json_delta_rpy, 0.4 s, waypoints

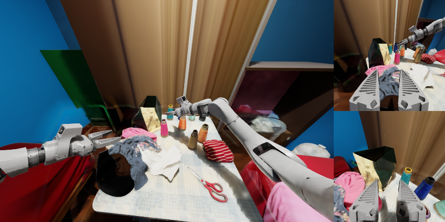R 690 -13 217, 66 53 -53, 63 -78 0, 75. L 403 313 259, 73 -50 -46, -57 -82 0, 76. Base. Camera 45 26 658, 83 -1 -56, -2 -100 0

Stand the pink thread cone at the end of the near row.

{"right": {"position": {"x": -97.8, "y": 10.6, "z": -4.5}, "rotation": {"roll": -1.8, "pitch": 2.7, "yaw": 10.8}, "grip": 0.64}, "left": {"position": {"x": -0.1, "y": 0.0, "z": 0.0}, "rotation": {"roll": 0.0, "pitch": 0.1, "yaw": 0.1}, "grip": 0.64}}
